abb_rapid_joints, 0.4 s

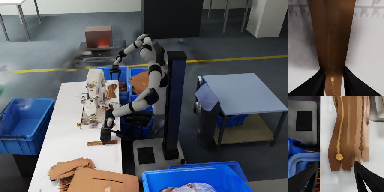R joints -41 96 -60 -95 27 -32 -59, 370 -369 61, 9 58 -81, 100 -3 9, 53. L joints -58 70 -68 -90 -84 -48 -13, 459 375 11, 25 1 -97, 0 100 1, 25. Torso joints 520. Base. Camera 323 1642 1245, -9 -82 -56, -99 11 0
T_ROB_R: MoveAbsJ [-40.7,95.9,-60.1,-95.0,27.2,-32.1,-58.6], vmax, fine, tool0;
T_ROB_R: g_MoveTo 52.8;
T_ROB_L: MoveAbsJ [-57.7,70.4,-67.8,-89.8,-84.0,-47.6,-13.4], vmax, fine, tool0;
T_ROB_L: g_MoveTo 25.0;
Set_torso [520.0];
Set_base [0.0,0.0,0.0];

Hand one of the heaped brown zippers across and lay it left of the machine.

T_ROB_R: MoveAbsJ [-40.2,95.0,-59.8,-94.9,27.2,-32.1,-58.6], vmax, fine, tool0;
T_ROB_R: g_MoveTo 53.7;
T_ROB_L: MoveAbsJ [-57.6,70.4,-67.8,-89.8,-84.0,-47.5,-13.3], vmax, fine, tool0;
T_ROB_L: g_MoveTo 37.6;
Set_base [-0.1,0.0,0.0];
